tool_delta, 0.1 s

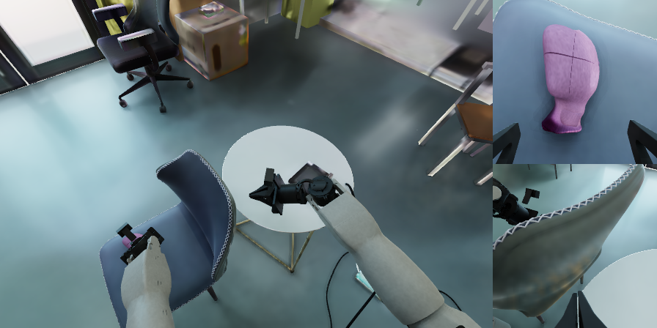R 22 663 368, -89 43 18, 20 0 98, 1. L -381 906 286, -40 87 30, 61 0 79, 89. Base. Camera 1460, 0 80 59, 100 0 0

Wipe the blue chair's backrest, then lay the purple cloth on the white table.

R497500501500500500501 L501501501500501500499 B500500500
